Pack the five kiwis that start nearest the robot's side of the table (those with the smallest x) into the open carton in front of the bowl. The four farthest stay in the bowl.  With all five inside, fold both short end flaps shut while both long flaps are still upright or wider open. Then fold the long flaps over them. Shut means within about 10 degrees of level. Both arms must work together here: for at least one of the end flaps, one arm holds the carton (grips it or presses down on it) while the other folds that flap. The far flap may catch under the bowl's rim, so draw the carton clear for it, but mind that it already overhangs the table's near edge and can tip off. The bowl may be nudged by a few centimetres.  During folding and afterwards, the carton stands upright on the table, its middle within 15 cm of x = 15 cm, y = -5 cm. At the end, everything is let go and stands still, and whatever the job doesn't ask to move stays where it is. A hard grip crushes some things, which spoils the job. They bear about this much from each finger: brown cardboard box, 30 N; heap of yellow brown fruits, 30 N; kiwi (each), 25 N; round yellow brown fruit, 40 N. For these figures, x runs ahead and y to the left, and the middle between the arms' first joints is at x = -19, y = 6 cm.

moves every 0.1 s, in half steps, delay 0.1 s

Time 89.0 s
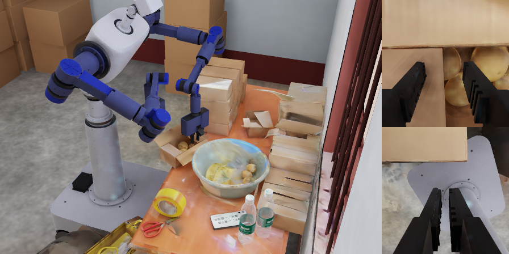C535 R453799670500600500428500431006e459738584 L505811663500600500426500432029e533704739

L500478500
L502472499500500500518
L500472500500500500518
L500472500500498500521
L502472499500498500515
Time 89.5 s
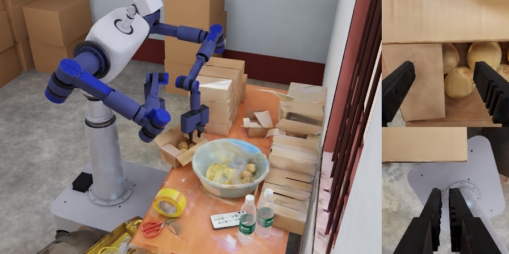C535 R453799670500600500428500431006e459738584 L505804663500600500427500432056e533702739

L502484499500500500506
L500496500
hold
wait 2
L538452520e518472531
L600360560e543420595
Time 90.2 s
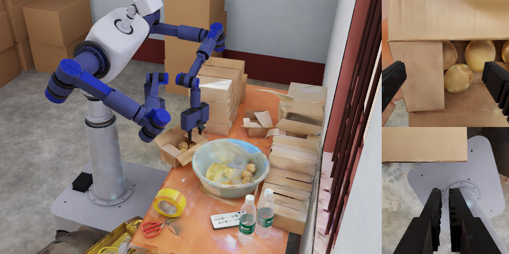C535 R453799670500600500428500431006e459738584 L507798665499600501426500433061e535697743

L605338567e541410606
L552416534e516454554
L509482507
hold
hold
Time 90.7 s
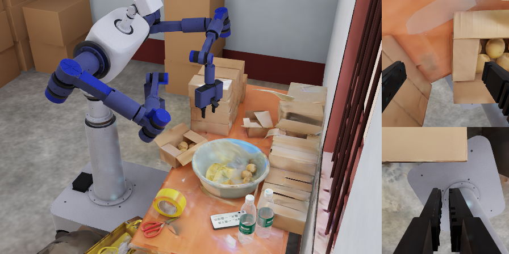C535 R453799670500600500428500431006e459738584 L521778673500600500427500432061e540686756

hold
R503510503
R509520507
R512522508
R510522509
R510522509
R510524509
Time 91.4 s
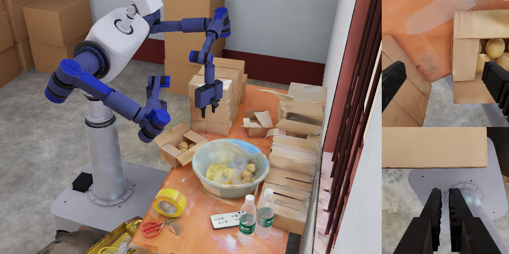C535 R456805672500600500428500431006e459740585 L521778673500600500427500432061e540686756

R512524508
R512522508
R515508499
R517496489
R515486488
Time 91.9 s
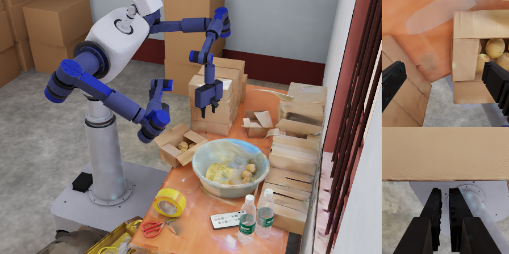C535 R459809672500600500428500431006e458740586 L521778673500600500427500432061e540686756

R511478489
R511478489
R512480487
R513480484
R514482486
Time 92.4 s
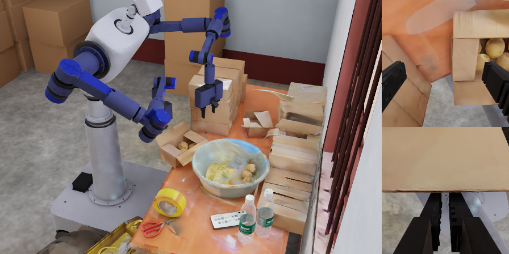C535 R462804669500600500428500431006e460738583 L521778673500600500427500432061e540686756

R516486485
R517488483
R518492480
R520494479
R518496480
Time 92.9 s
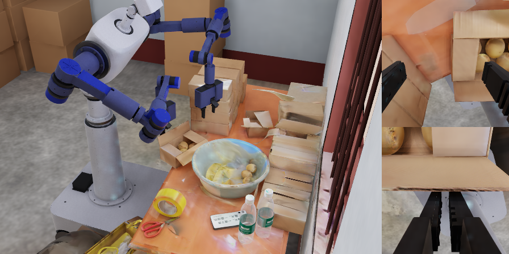C535 R467801664500600499428500431006e460735578 L521778673500600500427500432061e540686756

R518500480
R518504480
R518508480
R519510482
R517512483
